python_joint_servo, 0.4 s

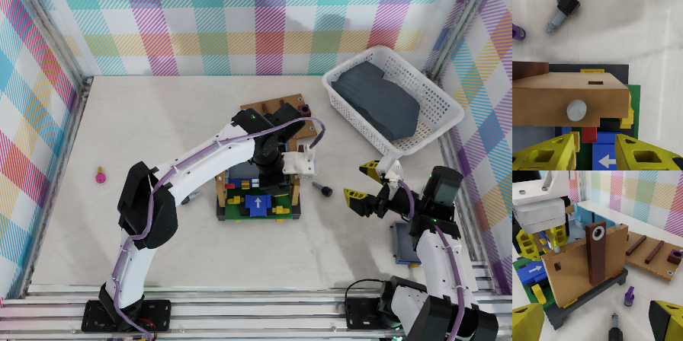R joints -18 55 23 -1 -69 -31, 259 -228 190, 59 78 -21, 80 -60 0, 68. L joints -49 121 112 -68 11 40, 282 -61 140, 0 -29 -96, -100 -1 0, 27. Camera -159 -6 967, 50 1 -87, -1 -100 -1
right.servo_j([-0.323, 0.953, 0.400, -0.020, -1.201, -0.535])
right.gripper.move(0.068)
left.servo_j([-0.849, 2.118, 1.963, -1.188, 0.193, 0.700])
left.gripper.move(0.027)

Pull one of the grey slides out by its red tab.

right.gripper.move(0.069)
left.servo_j([-0.852, 2.138, 1.962, -1.180, 0.181, 0.700])
